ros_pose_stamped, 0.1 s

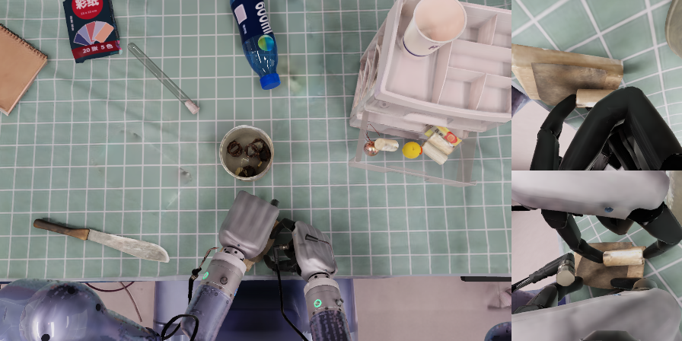R 280 -41 32, -1 82 -57, 88 -27 -39, 35, tips 1 94 120, -12 124 145, -13 78 80, -33 85 79, -50 86 72. L 323 -20 36, -15 -33 -93, 91 -42 0, 48, tips 17 90 125, 35 130 145, 29 86 80, 43 86 70, 61 88 61. Camera 347 -27 801, 11 2 -99, 3 -100 -2
right_pose: {position: {x: 0.2798, y: -0.0408, z: 0.0318}, orientation: {x: -0.760, y: -0.457, z: -0.234, w: 0.398}}
right_gripper: {position: 0.0351}
right_thumb: {thumb_x: 0.0011, thumb_y: 0.0938, thumb_z: 0.1199}
right_index: {index_x: -0.0122, index_y: 0.1239, index_z: 0.1452}
right_middle: {middle_x: -0.0132, middle_y: 0.0780, middle_z: 0.0797}
right_ring: {ring_x: -0.0330, ring_y: 0.0846, ring_z: 0.0790}
right_little: {little_x: -0.0497, little_y: 0.0863, little_z: 0.0718}
left_pose: {position: {x: 0.3233, y: -0.0203, z: 0.0363}, orientation: {x: 0.828, y: 0.530, z: -0.153, w: 0.101}}
left_gripper: {position: 0.0479}
left_thumb: {thumb_x: 0.0167, thumb_y: 0.0895, thumb_z: 0.1251}
left_index: {index_x: 0.0353, index_y: 0.1302, index_z: 0.1449}
left_middle: {middle_x: 0.0289, middle_y: 0.0864, middle_z: 0.0800}
left_ring: {ring_x: 0.0433, ring_y: 0.0857, ring_z: 0.0699}
left_little: {little_x: 0.0614, little_y: 0.0877, little_z: 0.0605}

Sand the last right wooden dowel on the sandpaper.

right_pose: {position: {x: 0.2768, y: -0.0421, z: 0.0278}, orientation: {x: -0.763, y: -0.457, z: -0.225, w: 0.398}}
right_gripper: {position: 0.0425}
right_thumb: {thumb_x: 0.0012, thumb_y: 0.0941, thumb_z: 0.1192}
left_pose: {position: {x: 0.3282, y: -0.0133, z: 0.0364}, orientation: {x: 0.828, y: 0.529, z: -0.155, w: 0.101}}
left_gripper: {position: 0.0001}
left_thumb: {thumb_x: 0.0168, thumb_y: 0.0894, thumb_z: 0.1252}
left_index: {index_x: 0.0353, index_y: 0.1300, index_z: 0.1449}
left_little: {little_x: 0.0615, little_y: 0.0877, little_z: 0.0606}
